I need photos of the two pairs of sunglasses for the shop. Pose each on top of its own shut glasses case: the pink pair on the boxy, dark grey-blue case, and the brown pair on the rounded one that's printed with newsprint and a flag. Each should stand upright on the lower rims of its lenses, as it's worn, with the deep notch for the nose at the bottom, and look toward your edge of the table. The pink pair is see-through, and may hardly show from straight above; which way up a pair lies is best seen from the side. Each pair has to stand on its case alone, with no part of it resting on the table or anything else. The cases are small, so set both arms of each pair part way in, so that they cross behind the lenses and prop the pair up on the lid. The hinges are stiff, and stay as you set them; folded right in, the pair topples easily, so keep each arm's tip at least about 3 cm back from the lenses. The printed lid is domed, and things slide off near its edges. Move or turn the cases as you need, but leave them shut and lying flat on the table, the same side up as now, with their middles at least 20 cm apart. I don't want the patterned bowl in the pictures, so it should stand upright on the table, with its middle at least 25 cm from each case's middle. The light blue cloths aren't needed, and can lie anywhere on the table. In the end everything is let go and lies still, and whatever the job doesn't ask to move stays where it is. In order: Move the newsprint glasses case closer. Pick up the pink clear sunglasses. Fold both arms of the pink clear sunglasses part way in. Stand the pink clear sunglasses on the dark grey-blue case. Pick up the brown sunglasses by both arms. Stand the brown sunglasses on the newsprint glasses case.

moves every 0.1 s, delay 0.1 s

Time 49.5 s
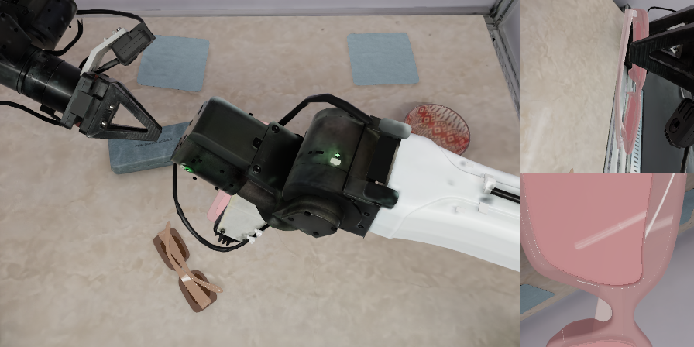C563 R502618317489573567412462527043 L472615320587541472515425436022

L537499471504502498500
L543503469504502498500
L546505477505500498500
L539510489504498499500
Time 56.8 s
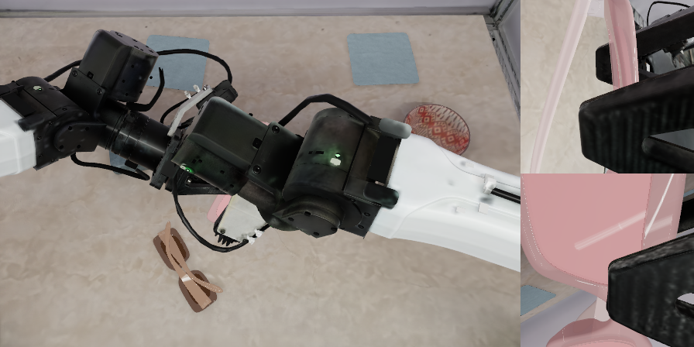C563 R502618317489574567412462528043 L495625306586543473514428432026

L495507488509498503500
L497505491508499502500
L498503494507499501500
L499502495506499501500
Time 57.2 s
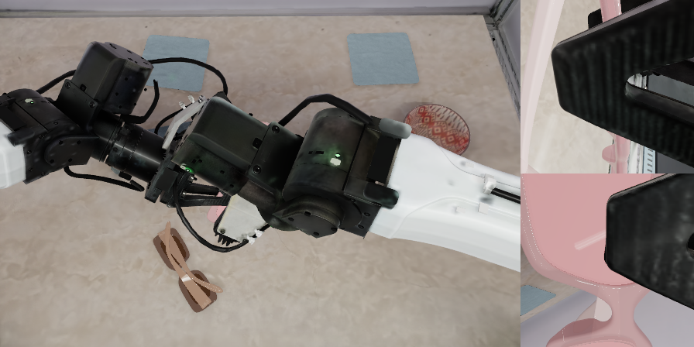C563 R502618317489574567412462528043 L494626304585546475516431429026

L499501495505499501500
L499501495505499501500
L499501495505499501500
L499500495504499500500
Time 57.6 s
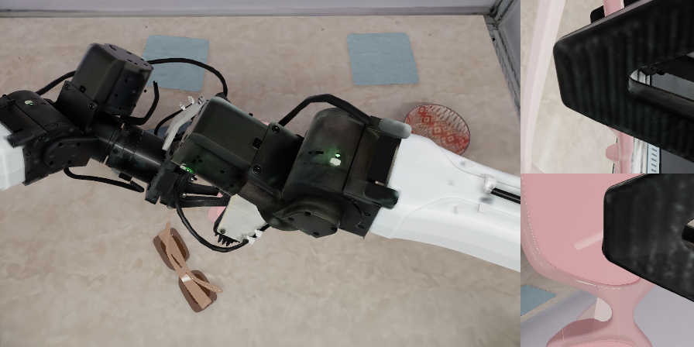C563 R502618317489574567412462528043 L493627303585547476517433428026

L500499498
hold
hold
hold
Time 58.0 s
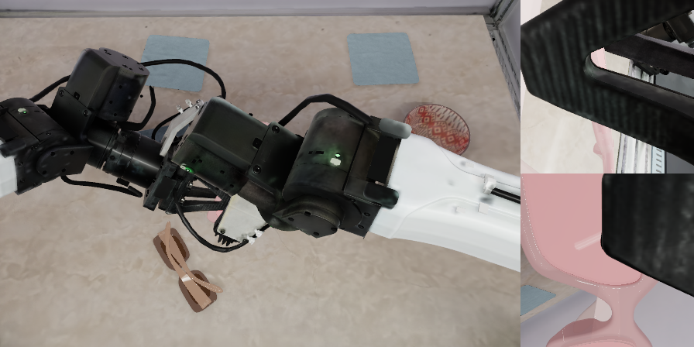C563 R502618317489574567412462528043 L493626303586547478517435425026

L500502499
L500502499
L500502499
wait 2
L500501499498500501475
L500501499498500501475
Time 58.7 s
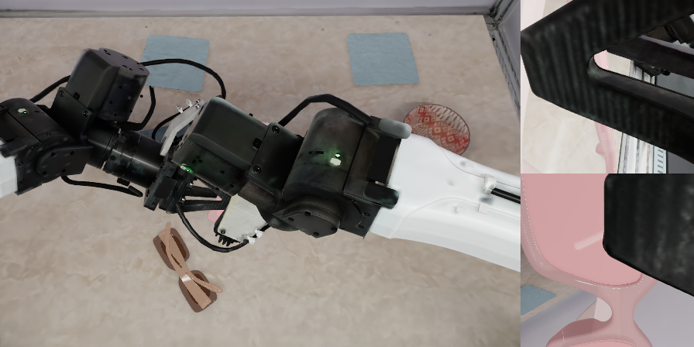C563 R502618317489574567412462528043 L493627303586547478517436425014

L500501499499500501487
hold
hold
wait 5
R500500500500500500518
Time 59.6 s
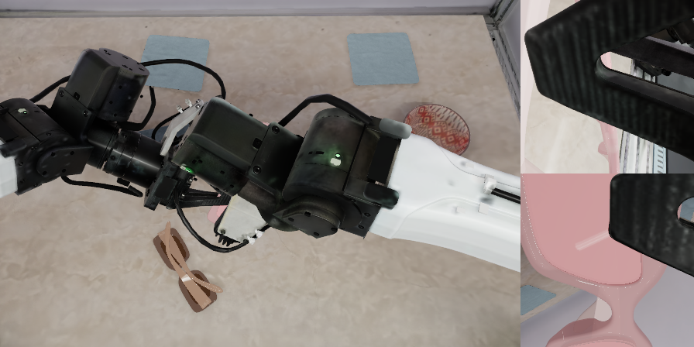C563 R502618317489574567412462528043 L493627303585547479517435426003

R500500500500500500518
R499499501500500501513
L501498503
L501497505
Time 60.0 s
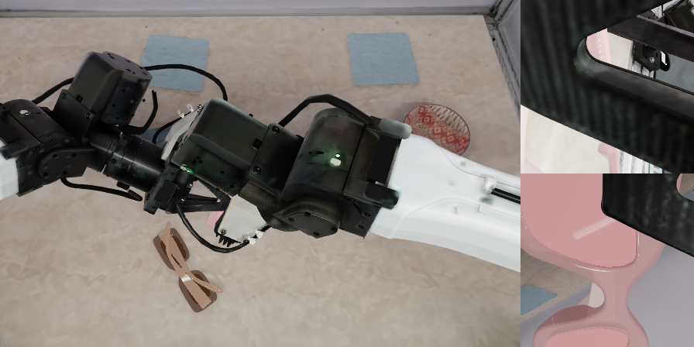C563 R502618317490574567412462528060 L493628301584549477518434427003

L501497505
R503486489 L501497505
R506472476 L501497505
R522458472 L501497505
R535444472 L501497504
R555443484502502503500 L501498503
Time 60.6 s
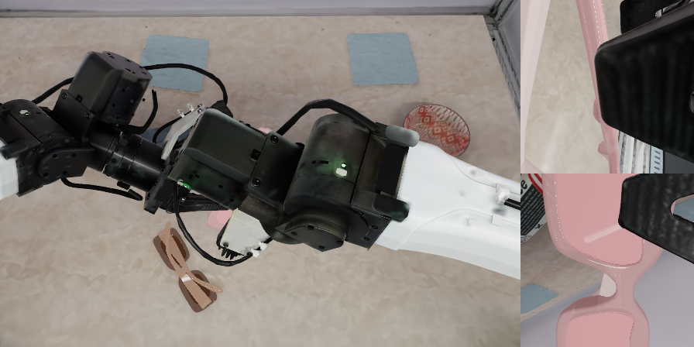C563 R505613310489575565411464526060 L493627302585548477518434427003

R565446494502502502500 L501498502
R567457501 L496501505502502503498
R567471504499501497500 L490504509504502506498
R553484503498499495500 L478510517508504515498
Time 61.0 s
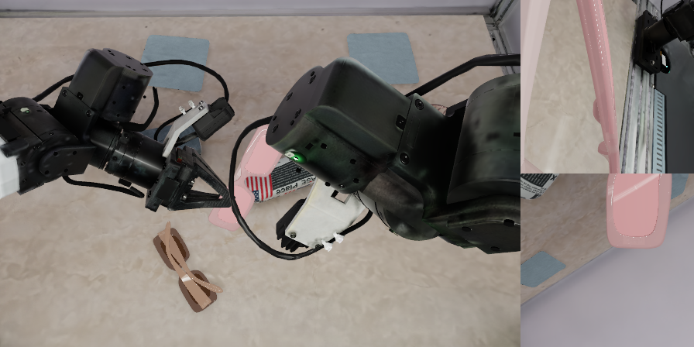C563 R525594310486571569415456528060 L494626303585548477516437424003

R539491500497498494500 L465518523511505524498
R520499497497497495500 L452526529514507533498
R508504497496497495500 L442533530516508540498
R500507497496497496500 L433539528517509545498
